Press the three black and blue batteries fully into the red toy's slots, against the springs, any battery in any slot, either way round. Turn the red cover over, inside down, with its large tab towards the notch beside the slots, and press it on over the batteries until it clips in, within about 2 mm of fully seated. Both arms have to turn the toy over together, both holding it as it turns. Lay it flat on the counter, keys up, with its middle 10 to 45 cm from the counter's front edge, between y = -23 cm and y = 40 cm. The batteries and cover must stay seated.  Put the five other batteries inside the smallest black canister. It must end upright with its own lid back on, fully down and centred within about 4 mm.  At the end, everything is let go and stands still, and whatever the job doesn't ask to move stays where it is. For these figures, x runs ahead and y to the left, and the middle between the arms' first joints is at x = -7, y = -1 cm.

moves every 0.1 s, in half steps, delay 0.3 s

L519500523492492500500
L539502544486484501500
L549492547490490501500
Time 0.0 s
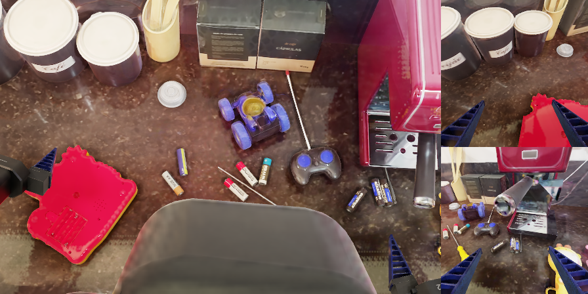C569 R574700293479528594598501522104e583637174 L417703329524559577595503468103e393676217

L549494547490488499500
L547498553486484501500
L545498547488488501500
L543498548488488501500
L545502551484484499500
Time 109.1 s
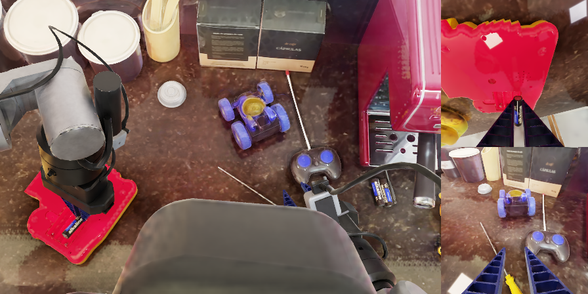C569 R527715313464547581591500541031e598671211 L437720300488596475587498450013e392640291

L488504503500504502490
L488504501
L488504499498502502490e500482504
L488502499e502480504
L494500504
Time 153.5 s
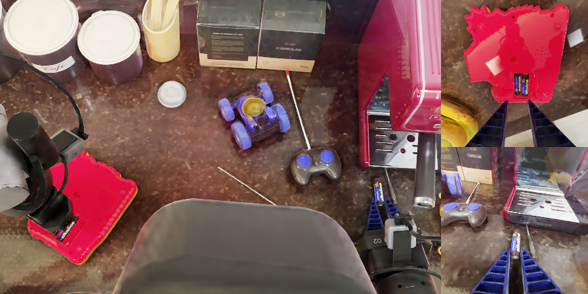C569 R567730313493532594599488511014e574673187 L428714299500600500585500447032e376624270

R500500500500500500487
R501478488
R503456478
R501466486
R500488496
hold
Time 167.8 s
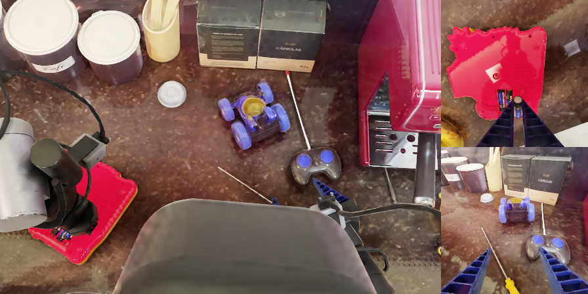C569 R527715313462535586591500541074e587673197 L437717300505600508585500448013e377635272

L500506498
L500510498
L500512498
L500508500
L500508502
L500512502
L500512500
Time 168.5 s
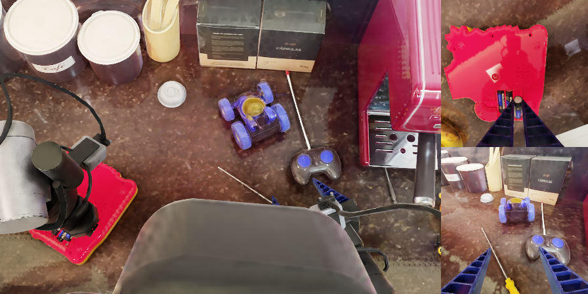C569 R527715313462535586591500541074e587673197 L437719299505600507585500448013e377636272

L500510500
L500508500
L498508498
L498508496
L498510496
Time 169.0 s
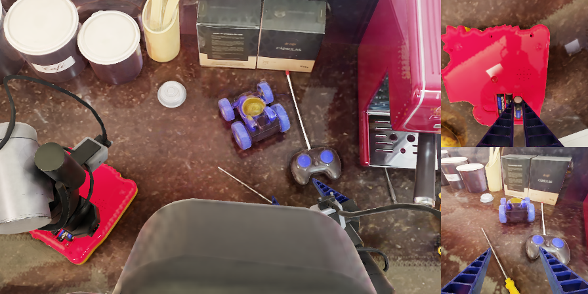C569 R527715313462535586591500541074e587673197 L437721300505600508585500448013e377637272

L498506498
hold
hold
hold
L500502500500500500514
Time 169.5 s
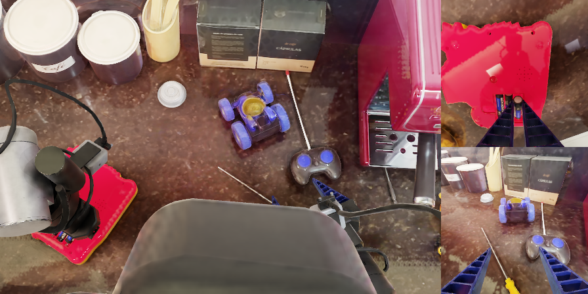C569 R527715313462535586591500541074e587673197 L437722299505600507585500448013e377638272

L500500500500500500507
hold
hold
hold
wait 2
L500484500
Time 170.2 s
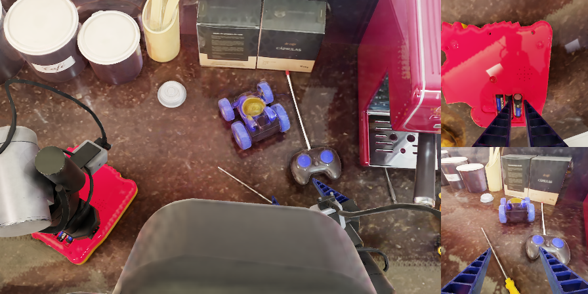C569 R527715313462535586591500541074e587673197 L437722299505600507585500448020e377638273

L500470500
L502476506498500504488
L504492508492500506488
L507498512490500507494
L503498512492500506500
L502500506
hold
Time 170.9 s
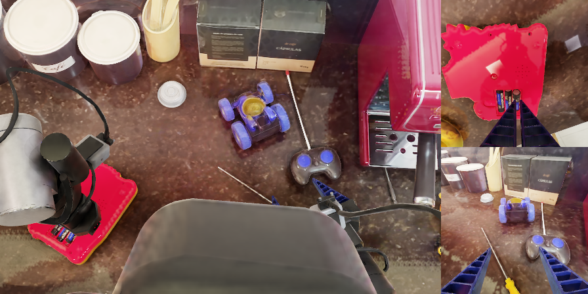C569 R527715313462535586591500541074e587673197 L438719300501600502585500448007e379638275

hold
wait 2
L498502500
L498508500
L498510498
L500510496
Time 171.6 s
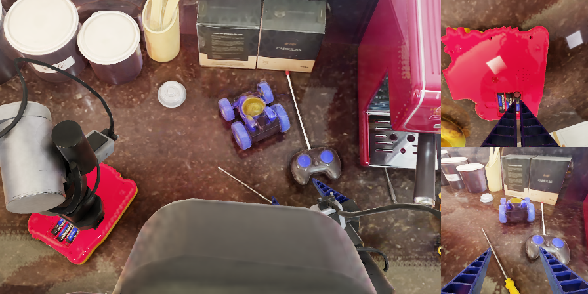C569 R527715313462535586591500541074e587673197 L438719301500600501585500448006e381640278

L500510496
L498510494
L495512490
L493512488
L493510486
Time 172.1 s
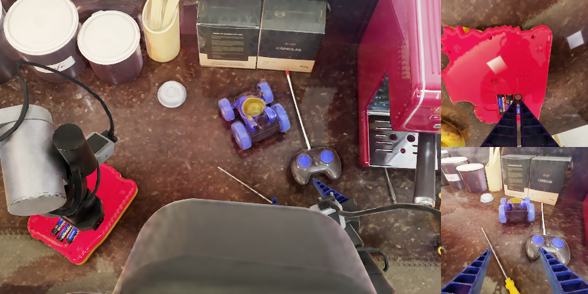C569 R527715313462535586591500541074e587673197 L438721301500600501585501448006e381640277

L491508483
L489508481
L491508481
L495504488
L495506490
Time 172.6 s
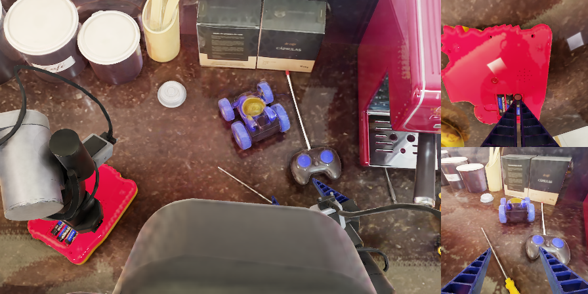C569 R527715313462535586591500541074e587673197 L436722299500600501585501448006e380640276

L498510492
L500510494
L500506496
L500506496
L500508498
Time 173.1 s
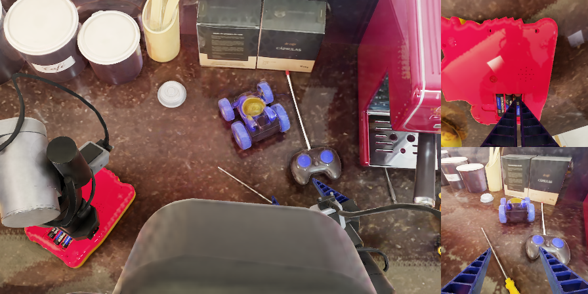C569 R527715313462535586591500541074e587673197 L436723297500600501585501448006e379640275

L500510498
L500500500
L500500500
hold
hold
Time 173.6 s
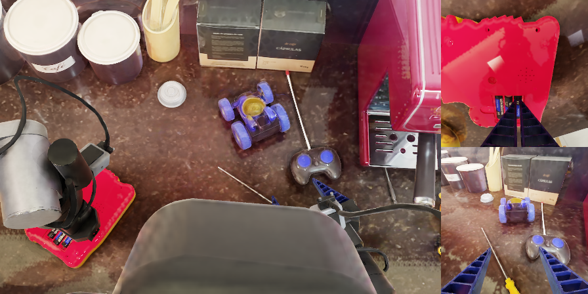C569 R527715313462535586591500541074e587673197 L436724297500600501585501448006e379640275

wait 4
L493460490500500500540
L489420479500498500540
L493442490502500500540
L498482500502502500535
L500498498500502500523
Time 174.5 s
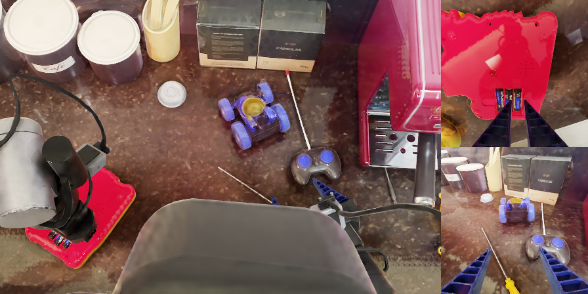C569 R527715313462535586591500541074e587673197 L434716295500600499586500449040e378637274

L500498500500500500509
hold
hold
hold
L502500498498498500500e500502500
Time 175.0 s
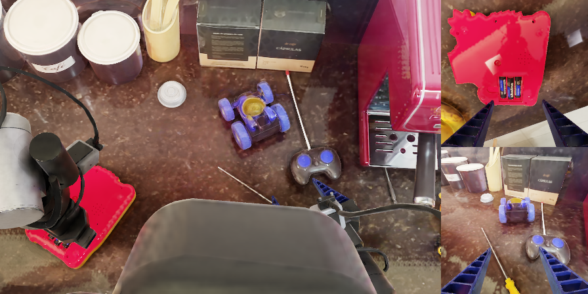C569 R527715313462535586591500541074e587673197 L434714295500600500586500448074e377633273

L505504490492494496500e500508498
L511506481483486491500e500516496
L518506473473476488500e500524494
L528504470467468482500e502532494
L536498470461464478500e499536490
L544486471456460473500e501540488
L553474479454456467500e501544482
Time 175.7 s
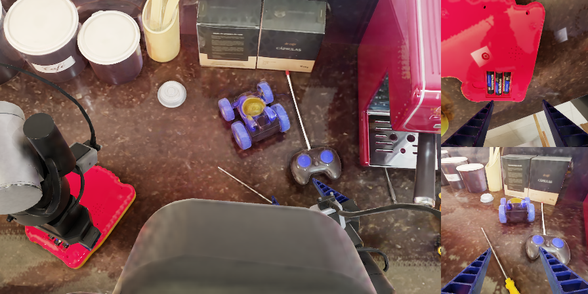C569 R527715313462535586591500541074e587673197 L438715289511598483592484464074e377637272

L558460491452452463500e501546478
L556448507451448459500e500546474
L548438525453448455500e500544468
L532430540455448453500e500544464
L517426555461448450500e502540462
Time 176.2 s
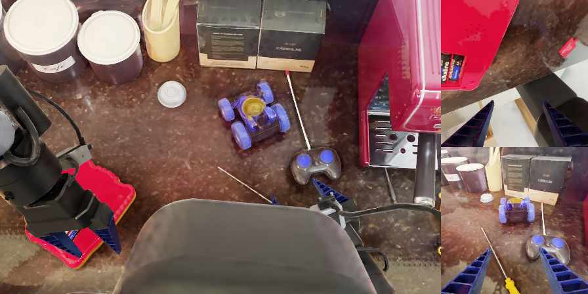C569 R527715313462535586591500541074e587673197 L453705284552574457585449515074e377648267

L500428566465448452500e502536462
L482436569471452458500e502530464
L470446564478458463500e502526466
L465456554482466469500e502520472
L466470540487474477500e503514478
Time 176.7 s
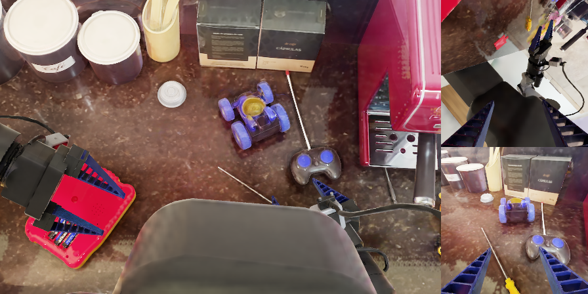C569 R527715313462535586591500541074e587673197 L457686298592528473539434564074e377657259

L477484523493484486500e501508486
L490496509498492494500e500504492
hold
hold
hold
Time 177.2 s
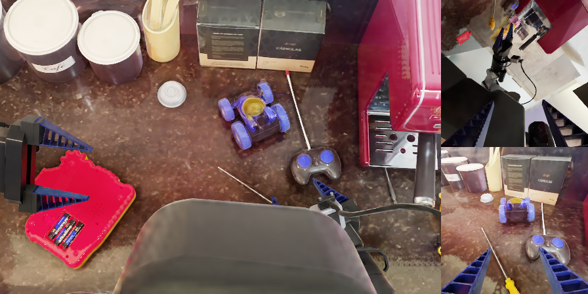C569 R527715313462535586591500541074e587673197 L451678307599509490514436575074e378661254

hold
R498500502e502500502
R488498505498498506500e503504510
R474494508497496510500e503512520
R461492512497496514500e504518530
R445488515495494518500e504524542
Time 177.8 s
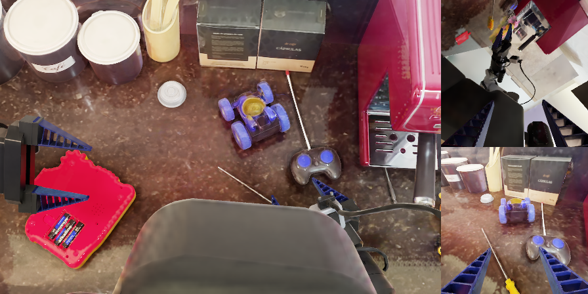C569 R526714313461534585591502541074e587674199 L451678307599509490513436576074e378661253

R431486516493490520500e503528552
R419482515489486523500e502530562
R409480511487484523500e500530572
R398476504487482523500e501528582
R389476493483476523500e499524590
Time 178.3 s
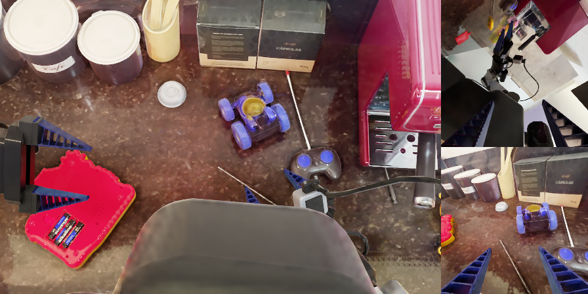C569 R511711317449532580586520547074e588679210 L451678307599509490513436576074e378661253

R385476481481472521500e496518598
R384476471481470515500e492512605
R383480455479466509500e489506611
R392484442478464505500e485496615
R404494430478462499500e483484615
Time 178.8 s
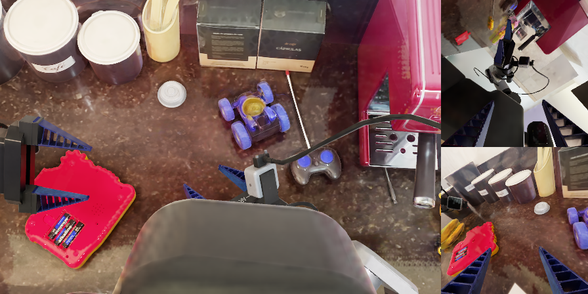C569 R482705313428532561569544558074e587684233 L451678307599509490513436576074e378661253

R419506419477462491500e479474615
R437514414479462483500e473464616
R459524412480462475500e469454612
R481534417482464469500e466444606
R503544424486468463500e464436598
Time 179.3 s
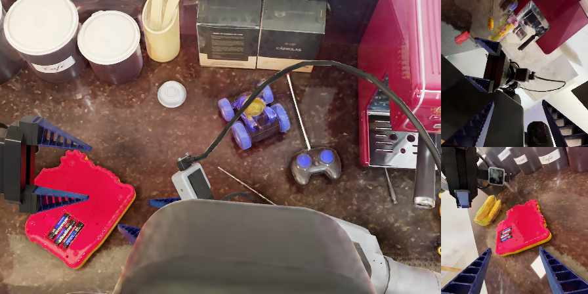C569 R459705294414544526549557566074e582679262 L451678307599509490513436576074e378661253

R526550434490472459500e463428588
R547552447491476454500e463424580
R564552464495482452500e460418570
R577546481499486450500e462416560
R588540495503490450500e461418550
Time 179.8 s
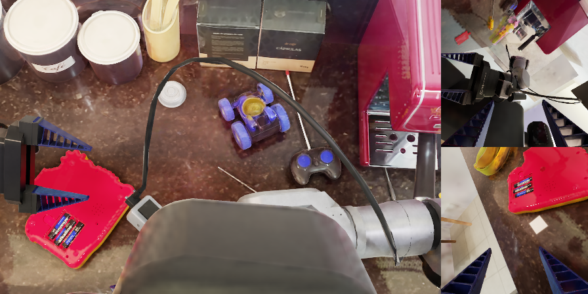C569 R462716274431572495548551571074e573664285 L451678307599509490513436576074e378661253

R591532509505494454500e464418540
R591524517505496456500e466422532
R590514527507498457500e465428524
R582506531510502461500e467434518
R574500532510504465500e471442512
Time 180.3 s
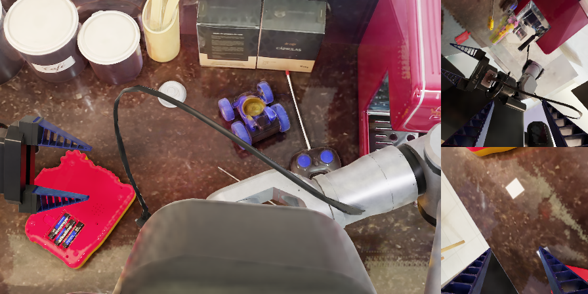C569 R484725272468594491559527576074e564644298 L451678307599509490513436576074e378661253

R564496528510502471500e476452507
R550494525509502477500e482460505
R537494518505504484500e486472503
R521496513503504490500e492482500
R508498508e498492500
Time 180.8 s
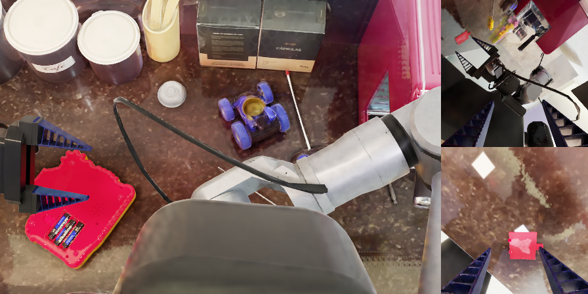C569 R501725279496600498565504576074e558630301 L451678307599509490513436576074e378661253

R502500502
hold
hold
hold
R502504502
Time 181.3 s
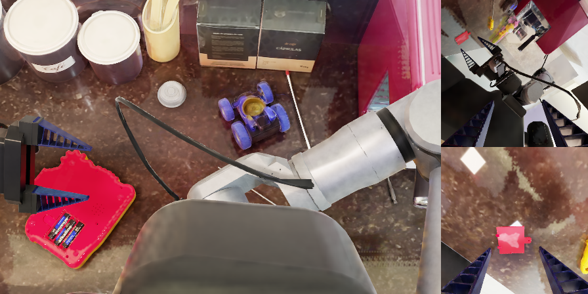C569 R504725280500600500566500575074e556628302 L451678307599509490513436576074e378661253

R502508500
R500510500
R500510498
R498510498
R498510498
R498510498
R500510498
R500510498
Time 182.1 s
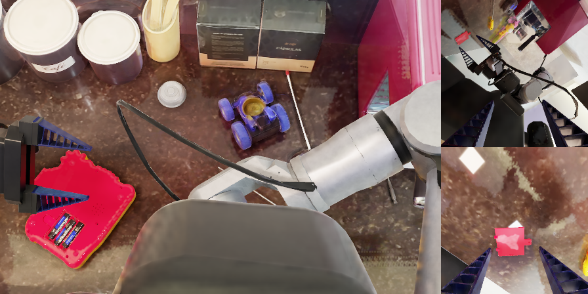C569 R504727280501600500566500575074e556629302 L451678307599509490513436576074e378661253

R500508500
R498508500
R498508500
R498508500
R498508500
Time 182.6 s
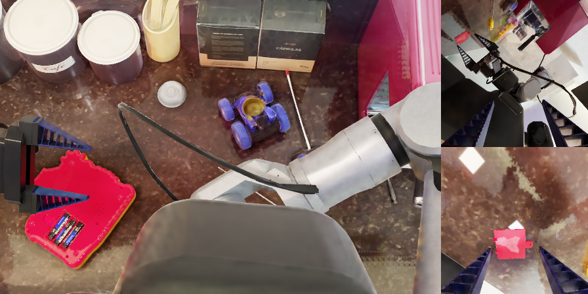C569 R504729280501600500566499575074e556630302 L451678307599509490513436576074e378661253

R498508500
R498508500
R498508500
R500500500
hold
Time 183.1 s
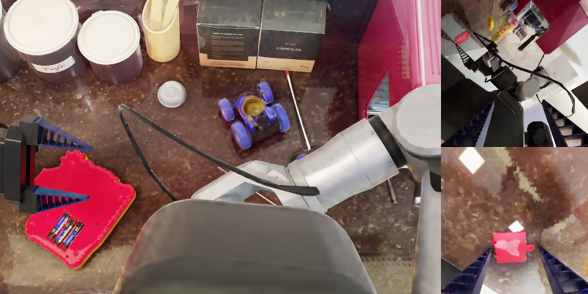C569 R504731280501600500566499575074e555631302 L451678307599509490513436576074e378661253

R500498500
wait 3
R500500500500500500494
R500500500500500500494
R500500500500500500488
R500500500500500500488
R500500500500500500488
R500500500500500500488
R500500500500500500488
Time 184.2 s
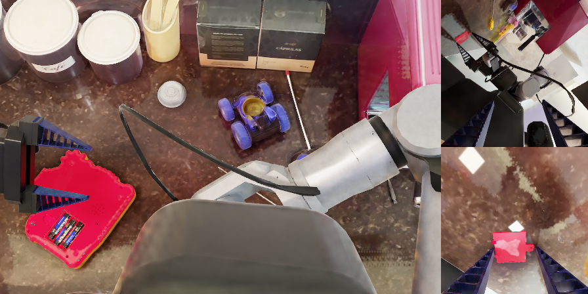C569 R504731280501600500566500575060e555631302 L451678307599509490513436576074e378661253

R500500500500500500494
R500500500500500500494
R500454500500500500494
R500408500500500500504
R494434506
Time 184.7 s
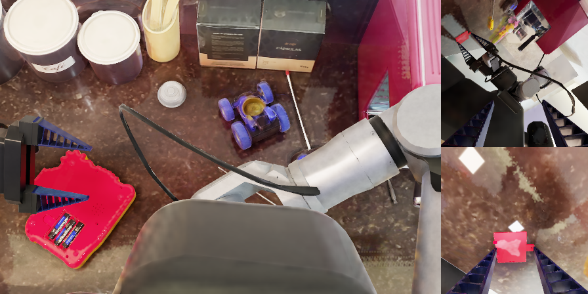C569 R504730280501600500566500575057e556630302 L451678307599509490513436576074e378661253

R496480504
hold
hold
R498500496498498500500e500504500
R485502485492496504500e504514500
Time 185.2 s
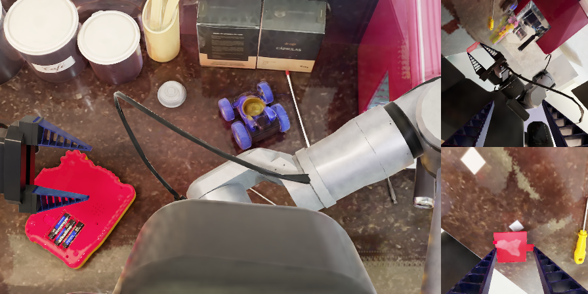C569 R504719280500600500567500575057e557625301 L451678307599509490513436576074e378661253

R466502468485494513500e506528500
R447500453479490519500e510542499
R433494444473488526500e512554497
R416486437470488534500e516566493
R406474437468488542500e519574487
R400460440467488548500e521580481
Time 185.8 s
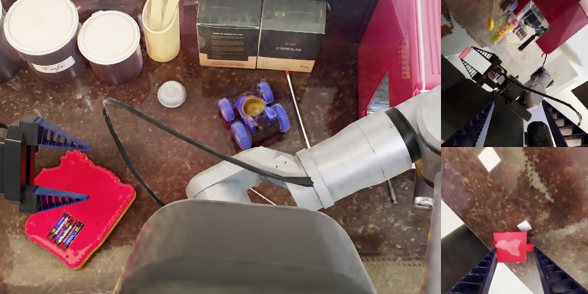C569 R494719271488598485559519579057e559632301 L451678307599509490513436576074e378661253

R395446452467492552500e522586473
R394434468469498558500e522590465
R397422490472504562500e523590457
R407416514476510564500e523590449
R418414539482516563500e521588441
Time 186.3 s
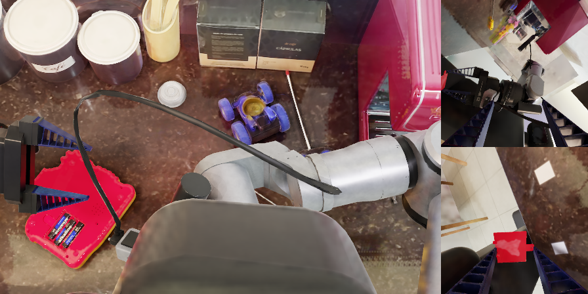C569 R469707257451576457531561573057e564652295 L451678307599509490513436576074e378661253

R436418564486524561500e520582433
R453426585489530559500e520576429
R476440602493536553500e518568425
R495454611495540544504e513560423
R513470613498542538504e512550425
